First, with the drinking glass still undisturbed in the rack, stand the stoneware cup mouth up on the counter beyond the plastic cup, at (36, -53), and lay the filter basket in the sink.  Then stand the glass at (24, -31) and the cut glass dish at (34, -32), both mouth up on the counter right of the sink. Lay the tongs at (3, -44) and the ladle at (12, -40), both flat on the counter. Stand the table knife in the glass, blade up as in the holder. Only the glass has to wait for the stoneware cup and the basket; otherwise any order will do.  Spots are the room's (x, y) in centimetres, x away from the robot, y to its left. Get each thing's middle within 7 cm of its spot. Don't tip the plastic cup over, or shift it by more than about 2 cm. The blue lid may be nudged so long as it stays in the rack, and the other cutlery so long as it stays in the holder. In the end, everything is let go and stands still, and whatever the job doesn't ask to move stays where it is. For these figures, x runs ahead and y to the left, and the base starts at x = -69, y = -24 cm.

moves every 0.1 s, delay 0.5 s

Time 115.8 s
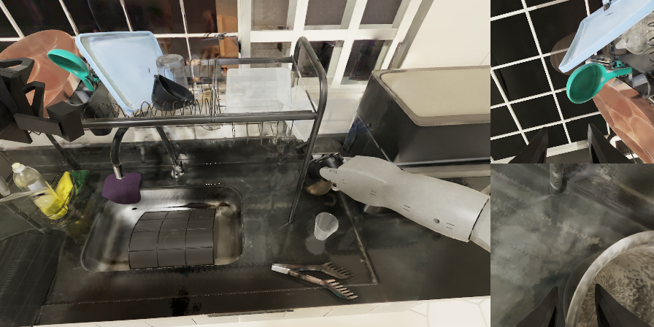C548 R558680396486583554587485546031e631601286 L423549341499506600476597494034e359532200 E500549

R500494497
R501490495
R502482490
R507477487
R509471485501500499500
R510470484503500499500
R514465480509498497500e530479482
R518461477514497495500e534477476
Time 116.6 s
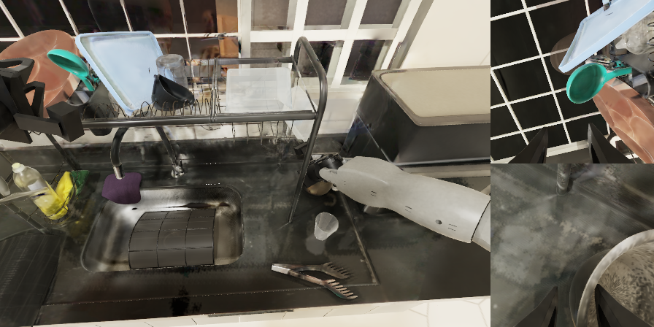C548 R557679394485583554587485547031e632601285 L423549341499506600476597494034e359532200 E500549

R523458476517496494500
R525456477519496494500
R524460473518496494500
R523461472517496494500
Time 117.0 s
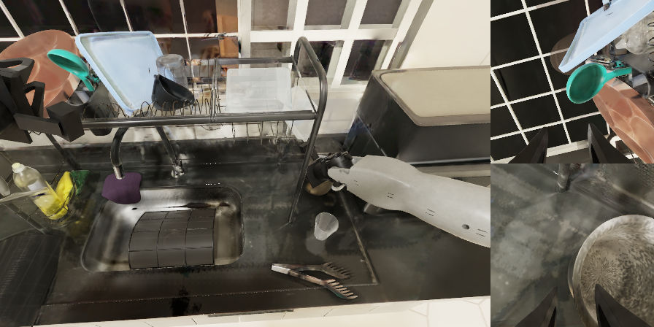C548 R560669388486581557587482547031e640597280 L423549341499506600476597494034e359532200 E500549

R518458473516495495500
R513458472514494496500
R498458471507491499500e519483470
R485457470502487501500e516483476
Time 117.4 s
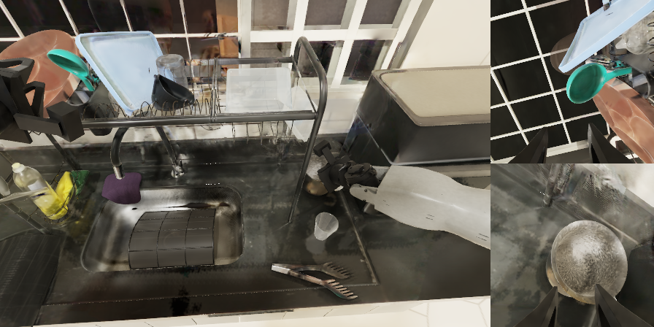C548 R567652379488566574581463545031e653589270 L423549341499506600476597494034e359532200 E500549

R475454470499485502500
R472459467496484502500
R472453471498484503500
R472449473499484503500
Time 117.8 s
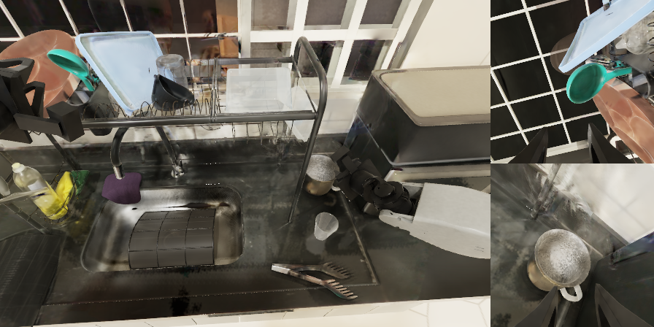C548 R572637368485550585575449543031e663582257 L423549341499506600476597494034e359532200 E500549

R470453477498487502500
R466456481497490502500
R456459489495493502500
R448462493494496501500
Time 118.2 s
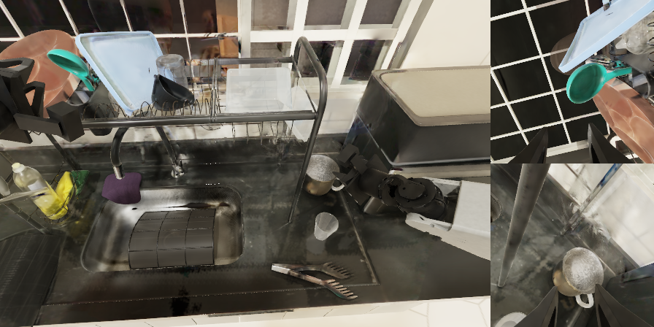C548 R561621354465552578565453560031e668575250 L423549341499506600476597494034e359532200 E500549

R442463497494497501500e470511556
R440463496494497501500e465508559
R441465496493498501500
R439464496492497500500e455494562
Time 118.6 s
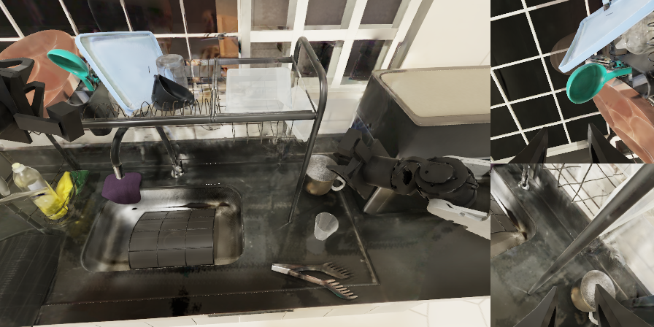C548 R550605346451554568556459572031e668570252 L423549341499506600476597494034e359532200 E500549

R437458498492498501500e451480564
R434455498492498501500e448465564
R432453498492497500500e444456562
R431452498492497500500e440451558
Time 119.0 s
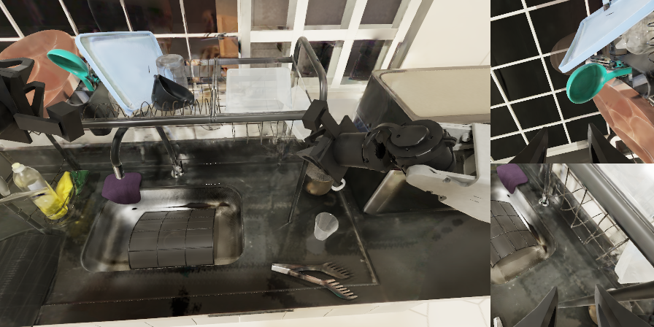C548 R530593343449560561554467577031e658573270 L423549341499506600476597494034e359532200 E500549

R437457504494497501500e447455547
R444464510495496503500e454461537
R453472514496496504500e463467526
R465481521497496505500
